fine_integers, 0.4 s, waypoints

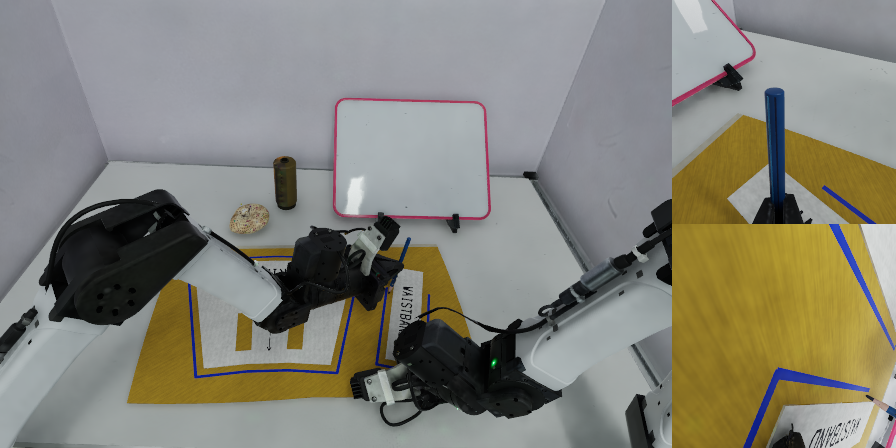R 205 -134 14, 69 26 -67, 62 25 74, 0. L 342 -135 76, 48 -85 -22, -87 -50 0, 6. Camera -178 16 620, 76 -6 -65, -5 -100 4
20490,-13380,1404,14106,20749,9056,0,34218,-13544,7598,17780,-10316,14242,576

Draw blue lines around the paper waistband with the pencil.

20207,-13875,636,14261,20920,8562,0,37392,-13531,7075,17984,-10123,14419,0
